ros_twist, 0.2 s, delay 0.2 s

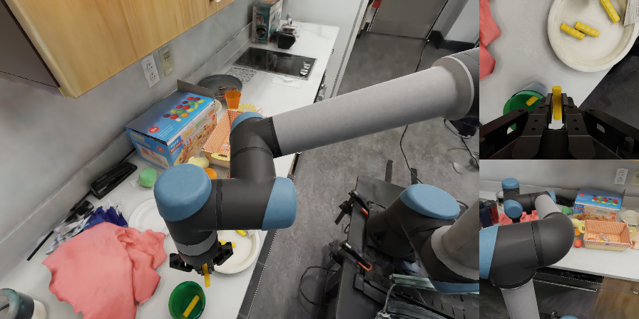R 473 371 147, -3 5 -100, -82 -57 -1, 11. Camera 342 486 685, 26 -62 -74, -92 -39 0

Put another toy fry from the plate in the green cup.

twist: {linear: {x: 0.002, y: 0.008, z: -0.151}, angular: {x: 0.00, y: 0.02, z: -0.01}}
gripper: {position: 0.000}
